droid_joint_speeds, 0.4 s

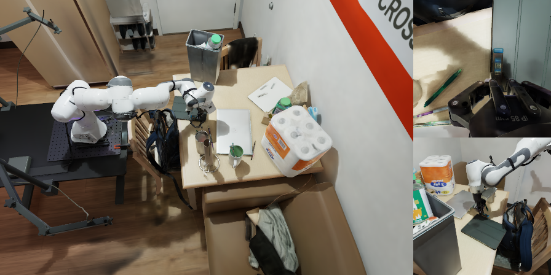R joints -28 62 41 -77 -37 115 31, 683 30 50, -17 6 -98, 24 97 2, 18. Camera 608 -884 1504, 6 46 -89, 99 -13 1

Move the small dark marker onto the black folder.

[0.07, -0.09, 0.05, -0.18, 0.00, 0.07, 0.19, 1.00]
